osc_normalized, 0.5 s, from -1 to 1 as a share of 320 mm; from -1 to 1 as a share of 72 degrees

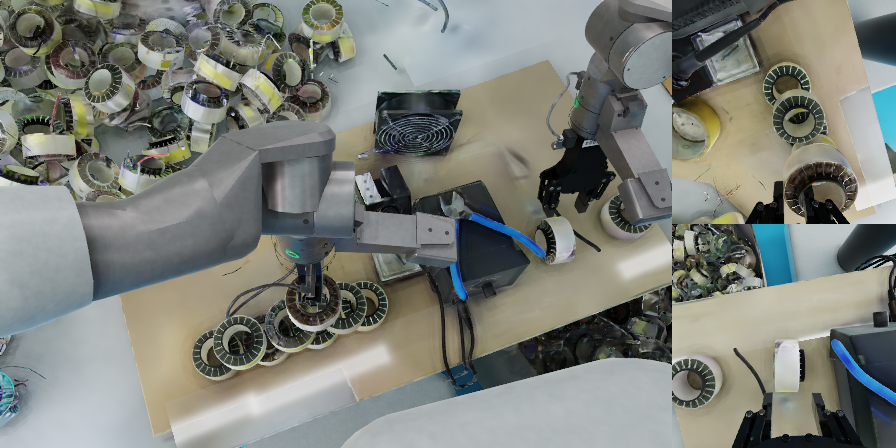R 305 -346 106, -29 5 -96, 17 99 0, 36. L 306 10 153, 0 -1 -100, -94 34 0, 17. Camera 107 50 832, 35 -12 -93, -33 -95 0

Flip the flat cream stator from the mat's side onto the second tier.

[-0.030, -0.003, -0.083, 0.004, -0.003, 0.002, -0.45, 0.002, -0.002, -0.086, 0.000, 0.000, 0.000, 1.00]
